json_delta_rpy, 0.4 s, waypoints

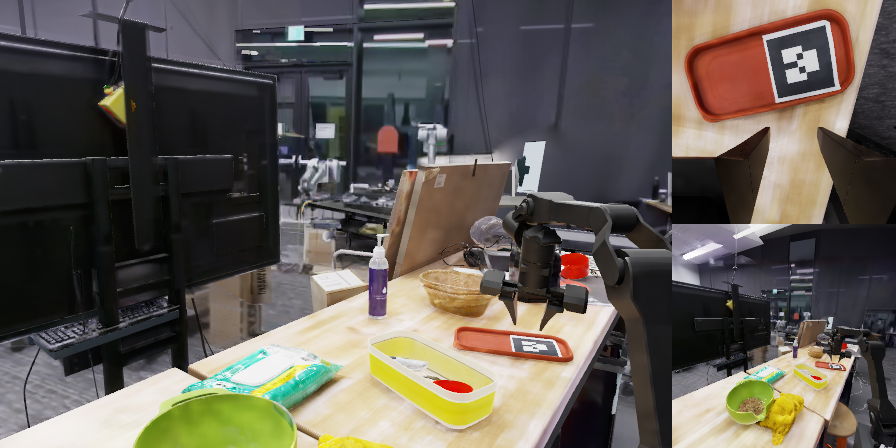R 191 -369 85, 4 -22 -97, -100 3 -5, 43. Camera 156 565 432, 44 -88 -18, -90 -44 1

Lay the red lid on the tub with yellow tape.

{"arm": {"position": {"x": -83.4, "y": -77.4, "z": -11.1}, "rotation": {"roll": -1.1, "pitch": 3.1, "yaw": 12.7}, "grip": 0.51}}
